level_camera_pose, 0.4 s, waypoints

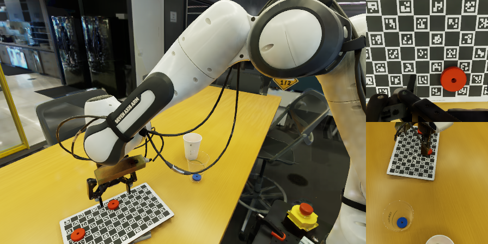R -202 516 474, 4 100 -7, -80 -1 -60, 83. Camera 561, 2 43 90, 100 -4 0
R449629369504600493420499440083

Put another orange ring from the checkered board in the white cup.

R447634370504600495419500441083
